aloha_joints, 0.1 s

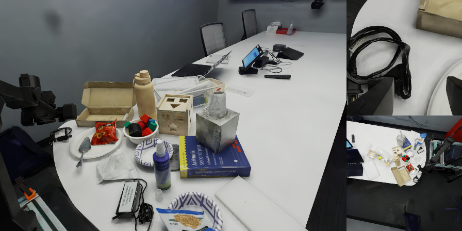R joints 60 114 81 -15 8 8, 280 446 129, 45 51 -73, 76 -65 1, 34. Camera 67 -349 538, 65 55 -53, 62 -78 -4
[1.055, 1.983, 1.420, -0.269, 0.137, 0.136, 0.39]

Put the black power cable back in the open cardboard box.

[1.060, 2.014, 1.418, -0.232, 0.144, 0.149, 0.41]
